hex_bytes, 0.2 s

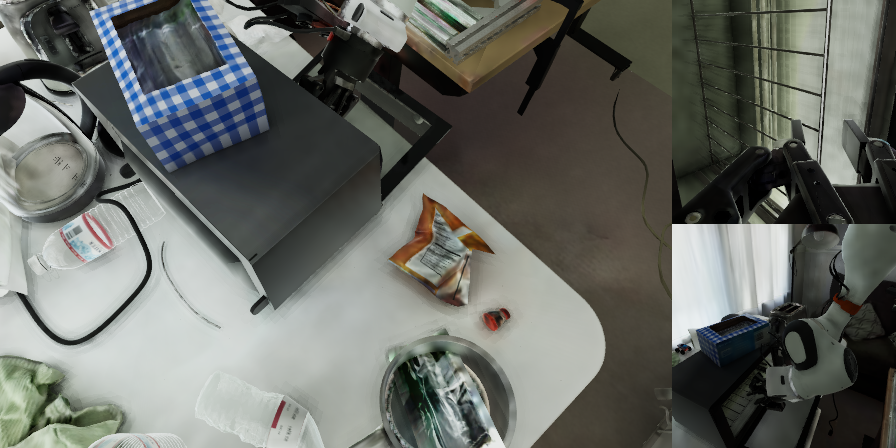R -55 527 410, -51 67 -54, 47 74 48, 34. Camera 610, -1 89 45, 100 2 0

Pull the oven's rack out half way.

80F7EF7E87FE813810FF6
